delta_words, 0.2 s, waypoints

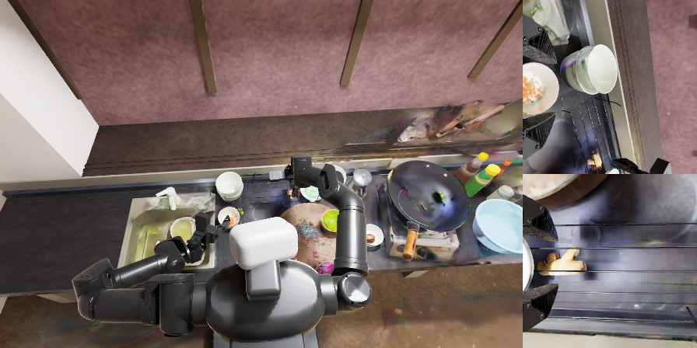R 148 1265 765, -1 98 19, -7 -19 98, 56. L -199 1160 573, 28 46 84, 95 0 -31, 63. Camera 1353, -1 83 56, 100 1 0

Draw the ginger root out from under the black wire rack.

R left 1 down 6 tipaway 0 close 1 L right 0 tipaway 0 close 1
